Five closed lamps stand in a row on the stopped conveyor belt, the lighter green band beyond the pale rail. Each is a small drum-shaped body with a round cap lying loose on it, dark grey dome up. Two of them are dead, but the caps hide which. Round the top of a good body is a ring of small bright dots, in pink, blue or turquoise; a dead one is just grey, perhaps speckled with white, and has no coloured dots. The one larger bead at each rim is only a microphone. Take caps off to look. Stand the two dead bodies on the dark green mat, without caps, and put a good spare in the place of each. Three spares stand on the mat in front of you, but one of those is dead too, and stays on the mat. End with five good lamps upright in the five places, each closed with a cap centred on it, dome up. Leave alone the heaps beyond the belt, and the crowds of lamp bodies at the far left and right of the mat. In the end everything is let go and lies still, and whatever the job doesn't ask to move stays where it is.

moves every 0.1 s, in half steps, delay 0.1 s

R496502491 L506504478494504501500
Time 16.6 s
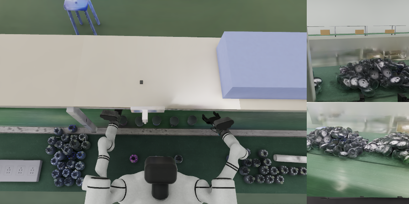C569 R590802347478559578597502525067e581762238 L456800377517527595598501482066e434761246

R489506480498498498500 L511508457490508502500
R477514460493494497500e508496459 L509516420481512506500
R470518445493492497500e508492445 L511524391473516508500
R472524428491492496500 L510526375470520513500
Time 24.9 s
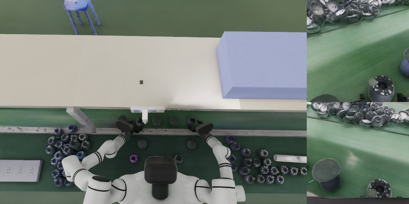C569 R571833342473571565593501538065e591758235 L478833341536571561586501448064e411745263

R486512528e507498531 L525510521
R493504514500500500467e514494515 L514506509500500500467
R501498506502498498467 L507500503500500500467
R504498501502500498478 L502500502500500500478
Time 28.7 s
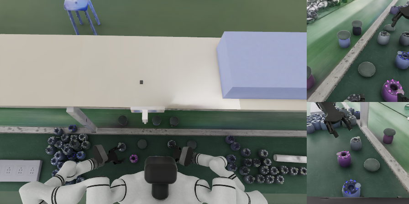C569 R525815287432570523531499595065e608745224 L456815286563571532545501411065e390712234

R487544448498478498500e491510504 L507544449498514498500
R496540480498486500500e489516515 L509538477498510498500
R496520499500494502500 L506520499
R496504501 L506504499
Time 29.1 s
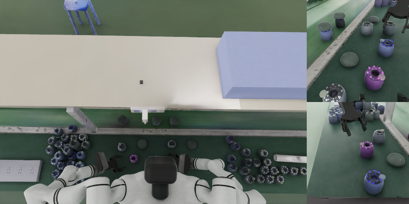C569 R523823277430571512517500599065e607746224 L457823277565571525536500407065e392717232

R496498501
hold
hold
R486506501 L513506503
R472514504 L526514509
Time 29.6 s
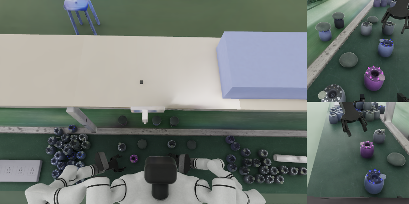C569 R522824277430570512517500599065e606747225 L458824277566571525536500407065e392719233

R452524506 L547526518
R439532509 L560532522
R435530510 L562532523
R441528513 L557530525
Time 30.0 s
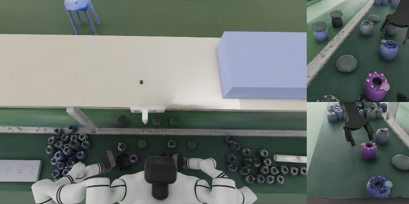C569 R513829278430571511517501599065e600752228 L467829280566571525535500407065e394725237

R457520509 L541522518
R469512507 L527512512
R484506503500500500467 L511508506500500500467
R494500501500500500467 L503502503500498500467
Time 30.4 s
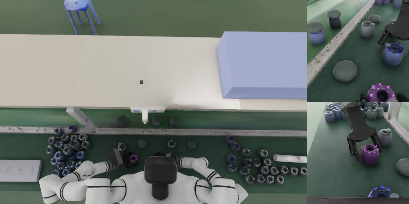C569 R505833280430570512517500599060e594756230 L474833283566571525535500406060e396731241

R502500500500500498479 L498502500500498500478
R502500500500500500482 L500500500500500500481
R500500500500498500482 L500500502500500500481
R500502500500500500482 L500500502500500500481
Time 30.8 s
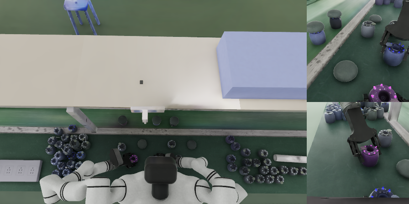C569 R504833280430570511516500599052e594756230 L474833283566571525536500407052e396731241

R502500502
hold
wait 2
R502480502500506500490 L500488502500496500490
R503458503500510500490 L500478502500494500490
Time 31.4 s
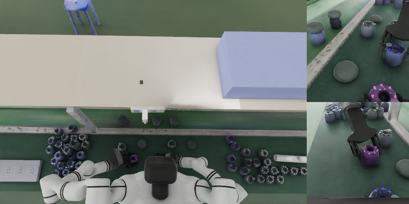C569 R505832280430570512517500598052e594756230 L475833284566571526536500407052e396731241

R526436525500520500490 L499468516500490500490
R549422547500528498490 L497462533500484502490
R573442570502532498490 L503472561500480502490
R585468582502532498490 L505486581500478500490
